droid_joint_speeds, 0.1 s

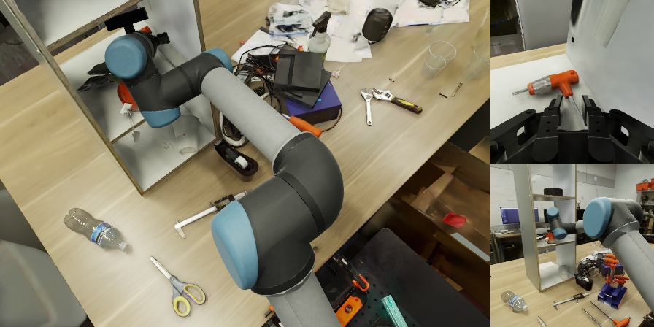R joints -185 -41 54 -151 -112 7, 942 -36 341, 66 -43 -62, -44 -89 15, 24. Camera 214 228 1048, 36 -28 -89, -64 -76 -2

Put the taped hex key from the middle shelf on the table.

[0.00, 0.00, 0.01, -0.01, 0.00, 0.00, 0.72]
